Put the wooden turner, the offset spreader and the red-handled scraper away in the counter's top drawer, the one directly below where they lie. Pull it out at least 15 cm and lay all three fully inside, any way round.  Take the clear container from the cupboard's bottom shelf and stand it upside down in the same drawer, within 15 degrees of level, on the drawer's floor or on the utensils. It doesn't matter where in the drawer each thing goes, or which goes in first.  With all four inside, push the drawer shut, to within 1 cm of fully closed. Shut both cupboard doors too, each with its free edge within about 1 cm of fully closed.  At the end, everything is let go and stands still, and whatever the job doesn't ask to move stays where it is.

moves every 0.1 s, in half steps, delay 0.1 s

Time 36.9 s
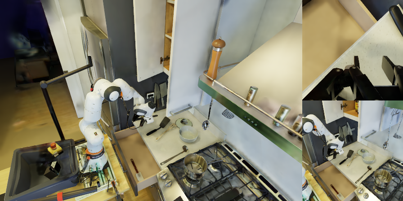C537 R476803565471590531527477593042e426661498

R511506588500466498500
R512506572500472500500
R510512576500470498500
R510518578500468498500
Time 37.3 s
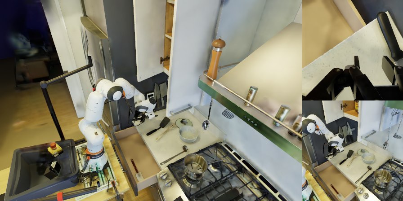C537 R477803578469590529514474595042e429664503

R509520582500464498500
R508520572498470498500
R504530560498472500500
R503538546498476500500
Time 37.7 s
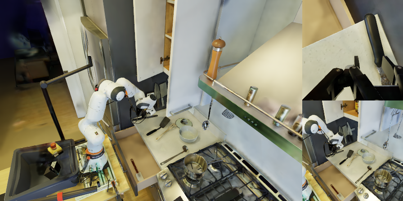C537 R477803589468591527500471596042e432668508

R501542536498478500500
R501540528496480500500
R501536524496482500500
R501528520496484498500
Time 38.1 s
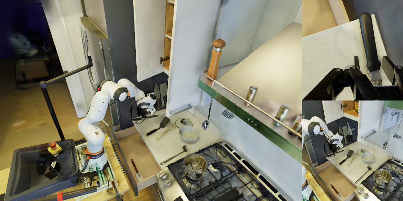C537 R476808595466590526492470595042e434673512

R501524516496486500500
R504522514496488498500
R504522512496488498500
R504524512496488498500
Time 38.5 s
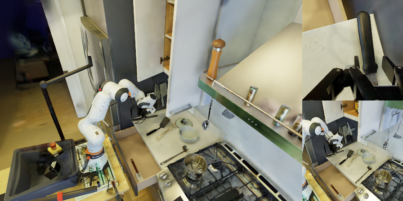C537 R475810598465591525488469594042e435675514

R504520508496490500500
R506518504496492500500
R508514500494492500500
R508512498494494500500
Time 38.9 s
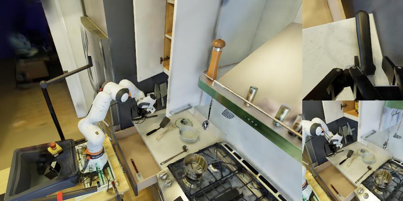C537 R474811600465590525485469594042e436677515

R506510496494494500500
R504510496494494500500
R502510496494496500500
R502506496
